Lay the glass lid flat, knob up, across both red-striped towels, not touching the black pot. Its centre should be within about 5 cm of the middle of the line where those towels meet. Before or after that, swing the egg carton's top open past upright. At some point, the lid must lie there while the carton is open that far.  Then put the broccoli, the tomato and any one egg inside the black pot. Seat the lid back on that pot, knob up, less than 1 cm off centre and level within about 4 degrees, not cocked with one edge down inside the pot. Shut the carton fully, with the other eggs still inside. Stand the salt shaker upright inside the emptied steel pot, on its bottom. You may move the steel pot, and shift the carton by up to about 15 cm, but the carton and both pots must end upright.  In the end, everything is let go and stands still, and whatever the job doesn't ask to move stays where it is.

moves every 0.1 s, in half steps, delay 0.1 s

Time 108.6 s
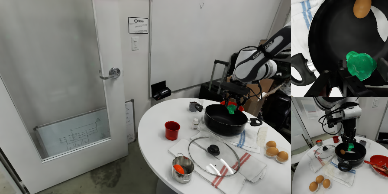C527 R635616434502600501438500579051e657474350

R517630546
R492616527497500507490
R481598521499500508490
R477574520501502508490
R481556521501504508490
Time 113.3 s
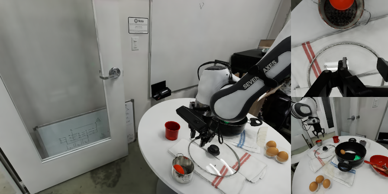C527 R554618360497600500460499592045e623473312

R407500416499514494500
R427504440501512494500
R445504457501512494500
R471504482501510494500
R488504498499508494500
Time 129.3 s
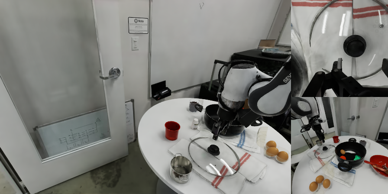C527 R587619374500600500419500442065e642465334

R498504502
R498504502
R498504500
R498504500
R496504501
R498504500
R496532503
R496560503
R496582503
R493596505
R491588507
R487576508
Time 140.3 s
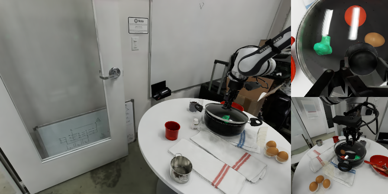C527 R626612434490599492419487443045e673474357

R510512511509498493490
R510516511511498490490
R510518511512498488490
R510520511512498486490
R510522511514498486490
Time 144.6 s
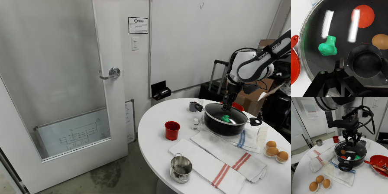C527 R626615434497600498420496441059e669475356

R491492495
R492494497
R492494497501502504460
R492494499501502504460
R492494499501502504460
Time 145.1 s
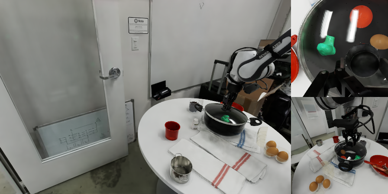C527 R626615433496600497420495441047e670474356

R494494501500502502460
R496496503500502502460
R496496503500502502460
R496496503500502500460
R496496503
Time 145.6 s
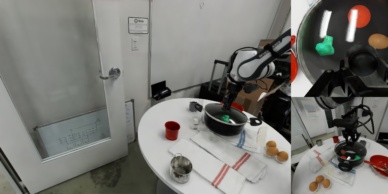C527 R626615433496600497419495441045e670474356

R498496502
R498496502
R498496502
R499490504498500502490
R499484504497500505490
R499478506495500507490
R503474508493498507490
R507480507495498505490
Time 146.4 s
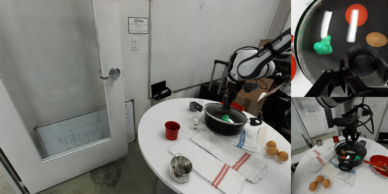C527 R625613433493600495419491442045e671473356

R507486507
R505492505
R502496502
R502498502
R503498504
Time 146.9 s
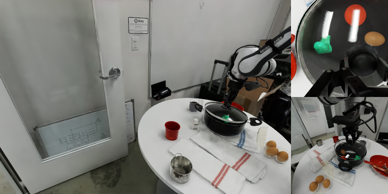C527 R625612433491599494419490442045e672472356

R503496506
R503498506
R501500504
hold
hold
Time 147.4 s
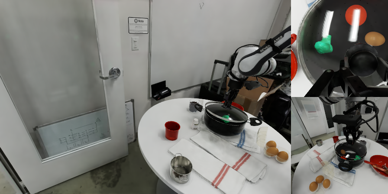C527 R625611434491599494420489442045e673472356

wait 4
R502506502
R504508501500500498490
R504510501
R507512503
R509512507
R509510509
R512510512
R514508514
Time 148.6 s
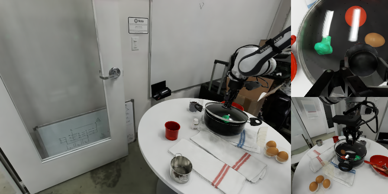C527 R626611434492599493419489442045e673473356

R512510512501500496490
R510514511503500493490
R507516509505500493490
R505520509507498491490
R505522509508498489490
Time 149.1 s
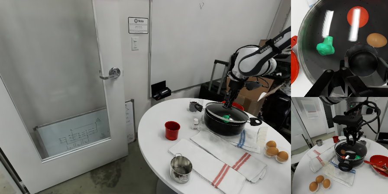C527 R627612434493599493419490442045e672473356

R504522512510500486490
R504522514512500486490
R502522514512500486490
R502522516512500488490
R504522516513502490490
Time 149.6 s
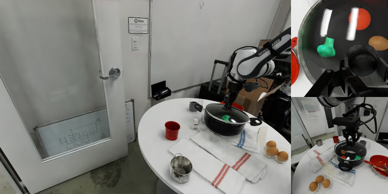C527 R627614433497600494420494441045e670474356

R504520516511502492490
R502518514511502492490
R504516512509500495490
R504516512509500495490
R504516512509500495490
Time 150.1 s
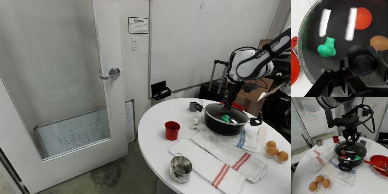C527 R626615433499600496419496441045e668474355

R506516511509500495490
R506514511509500495490
R506514511507500495490
R503512510505500495490
R503510506
R503506504
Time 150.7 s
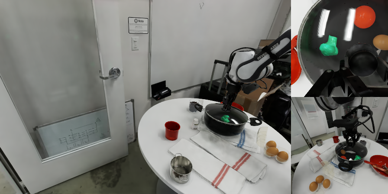C527 R627616434501600499419500441045e667475355

R503506504
R503504504
R503502504
R503502504
R503502504
R503502504
R503502504
R503502504
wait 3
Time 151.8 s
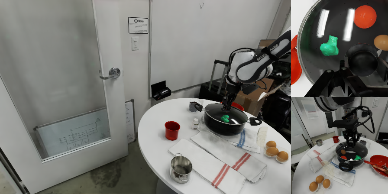C527 R627616435501600499419501441045e667475355

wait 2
R503502495
R503502493
R505502489
R506500487
R508500483
R509500480
R509500480
R509500480
R509500480500500500521
R509500480500500500521
R509500480500500500521
R506498483500500500515
R496490488500500502506
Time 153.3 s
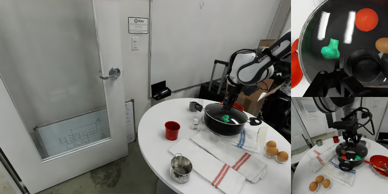C527 R629618434501600499419501442066e667475355

R491484493
R489484495
R490488497
R491496495
R495502497
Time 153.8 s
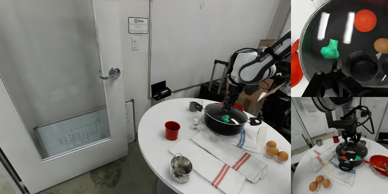C527 R628616433501600500419501441066e667473355

R498506498
R500506500
R498504502
R498504502
R498504502
R498504502
R498504502
R498504502
R498504502
R498504502
R498502502
R498502502
R499500504
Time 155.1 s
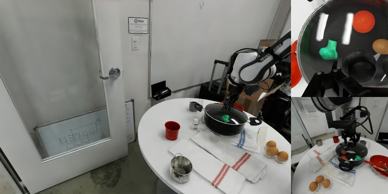C527 R628616432501600500419500441066e667473355

hold
hold
hold
hold
hold
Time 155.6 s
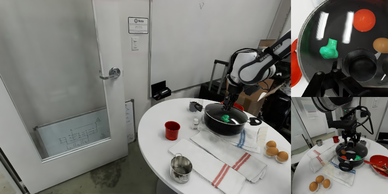C527 R628616433501600500419500441066e667473354

hold
R500474498498500498500
R500448498
R511430476491494491500
R525420450484492486500
R541438419477486479487
R554460397472482476487
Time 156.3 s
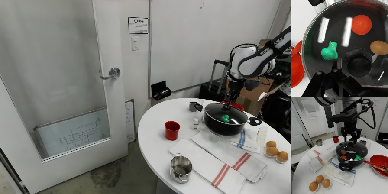C527 R630608428507599490420500440059e667469352

R569492373470480474478
R581514359472478472487
R586524364474478473481
R585524373478480475489
R573512401485482480488
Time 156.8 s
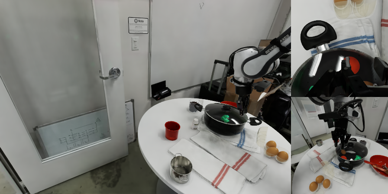C527 R641613404522593471425498433034e666465350

R562502424490484483495
R546490455496486488500
R535482477499490492500
R527478492501490494500
R524478497503492495500
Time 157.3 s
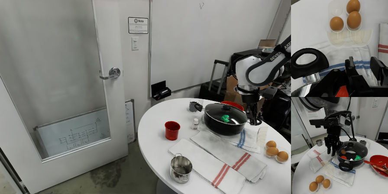C527 R645615396527591467427497432030e666464349

R522480499503492495500
R522480497503492495500
R518484497503492495500
R512488496502494498500
R504494497
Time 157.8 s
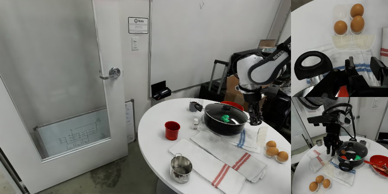C527 R647613396530590469430500429030e666463348

hold
R500504502
R499506504
R499506504
R497506505
R497506505
R497506505
R497506505
R497506505
